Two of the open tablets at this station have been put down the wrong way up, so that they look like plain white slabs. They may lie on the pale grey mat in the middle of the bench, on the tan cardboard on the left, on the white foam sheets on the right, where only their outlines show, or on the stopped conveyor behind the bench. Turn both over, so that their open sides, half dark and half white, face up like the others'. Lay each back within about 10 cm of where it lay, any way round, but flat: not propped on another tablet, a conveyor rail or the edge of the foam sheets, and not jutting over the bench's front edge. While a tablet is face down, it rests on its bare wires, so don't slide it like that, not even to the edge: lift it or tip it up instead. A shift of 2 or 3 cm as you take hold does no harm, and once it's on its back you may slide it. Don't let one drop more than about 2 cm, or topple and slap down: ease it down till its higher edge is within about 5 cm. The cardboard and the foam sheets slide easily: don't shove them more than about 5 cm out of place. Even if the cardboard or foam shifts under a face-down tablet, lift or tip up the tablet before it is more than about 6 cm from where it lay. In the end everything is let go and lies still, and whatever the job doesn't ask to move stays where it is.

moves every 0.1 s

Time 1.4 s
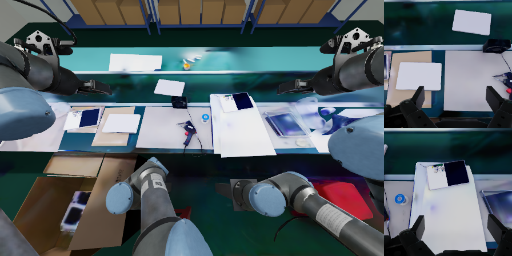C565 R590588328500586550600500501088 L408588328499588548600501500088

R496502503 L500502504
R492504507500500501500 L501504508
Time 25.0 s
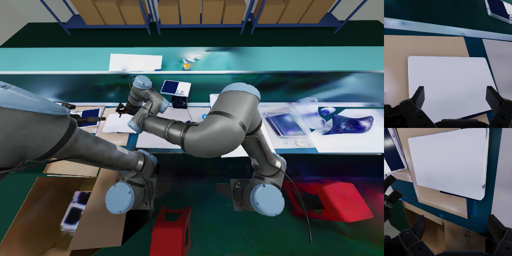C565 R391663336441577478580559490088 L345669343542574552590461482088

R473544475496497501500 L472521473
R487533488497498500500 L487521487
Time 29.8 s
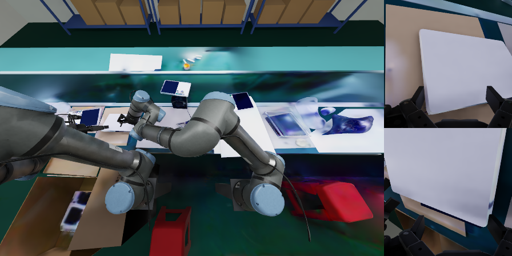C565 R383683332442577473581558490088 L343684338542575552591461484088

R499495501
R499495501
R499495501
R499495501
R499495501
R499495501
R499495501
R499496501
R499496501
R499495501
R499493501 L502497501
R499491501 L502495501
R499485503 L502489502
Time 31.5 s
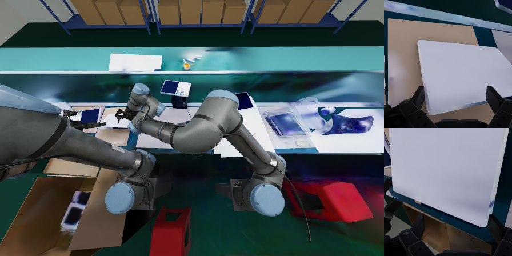C565 R383673335441573466580557484088 L343675340541575552591461484088

R499467510477500501500 L502470507
R499470505478500502500 L502473502498500500500
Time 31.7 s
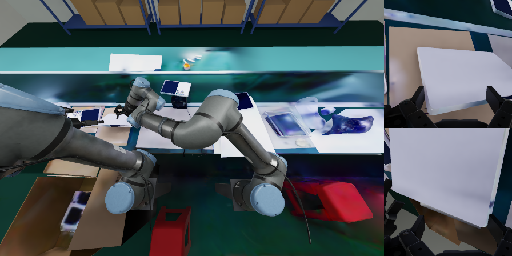C565 R383667337441567456580554475088 L342670341541575552591461484088

R499472500482500501500 L502475497496500500500
R499476491496500501500 L502478492488500500500
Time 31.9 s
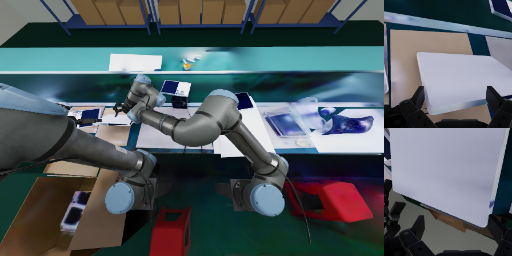C565 R383663337440562449580552470088 L342666340541577549591461485088

R499477486507500500500 L502480489482500500500
R499479479518500500500 L502482486476500500500
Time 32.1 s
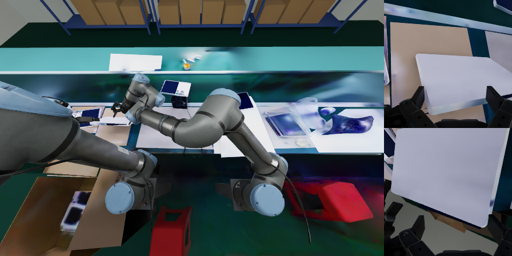C565 R383660334441566453580553473088 L342662338541582540591459490088

R498477476520499500500 L501483483475500501500
R498478475514499500500 L501484481475500501500
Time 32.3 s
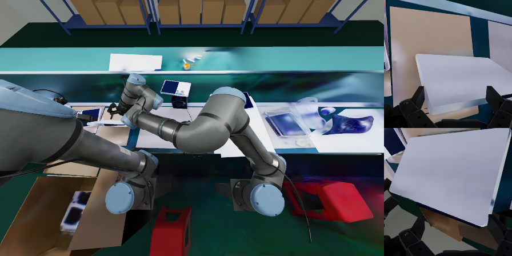C565 R383657330441571461581556480088 L342659335541588526591459497088

R498478476506499501500 L501485481476500501500
R498481480493500501500 L501489481478500500500
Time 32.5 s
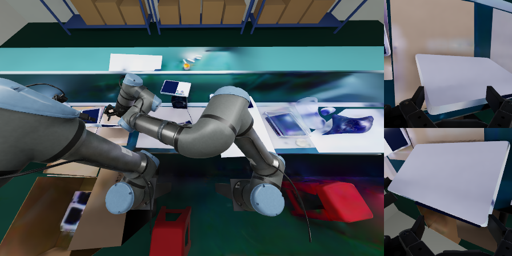C565 R383653326441572462581556481088 L342657331540591513591459503088

R499484482485500502500 L501493482478500500500
R499488486479500501500 L502497484479500500500
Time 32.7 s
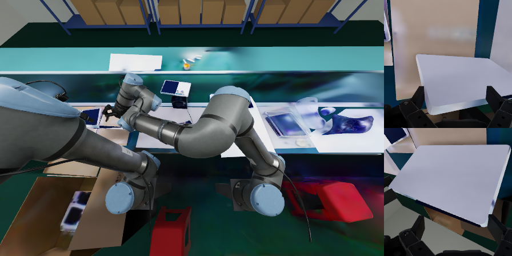C565 R383651322441567455580555476088 L342656328540592501591460508088

R499493488479500501500 L502499486479500500500
R499497493479500501500 L501502490479500500500
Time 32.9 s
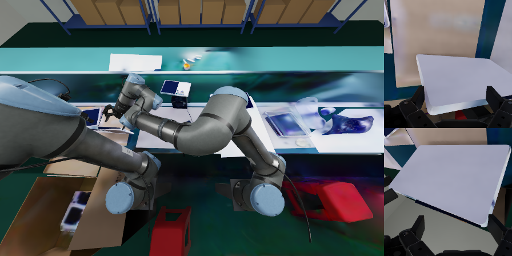C565 R383650320441560447580551468088 L342655325540591489591462514088

R499500497479500502500 L502505493479500500500
R500504505479500502500 L503509501479500500500
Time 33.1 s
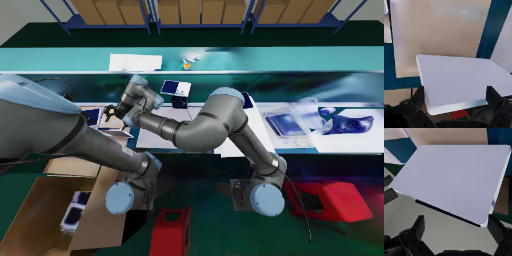C565 R383650320440552439580547462088 L342656324539589477592464519088

R500507509479500501500 L503511505479500500500
R501508518479500501500 L503513515479500500500
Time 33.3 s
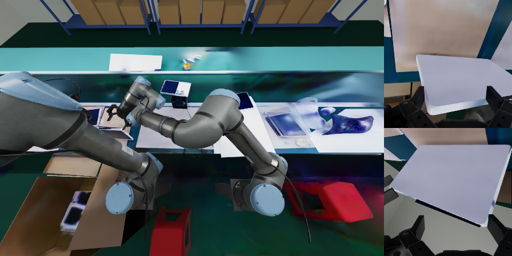C565 R383652322440544433580542456088 L342658325539585466592467523088

R501509524479500501500 L503513520479500500500
R501509530485500501500 L504512527484500500500
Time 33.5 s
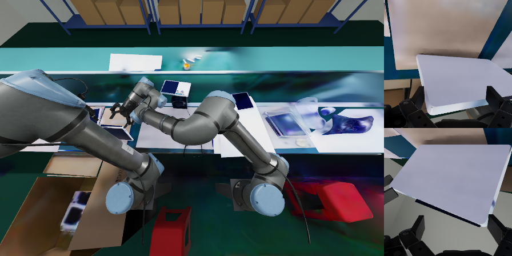C565 R383654326440534428579536451088 L342661329539580455592471527088

R501509531490500500500 L503511529488500500500
R501507530504500500500 L504509531498500500500
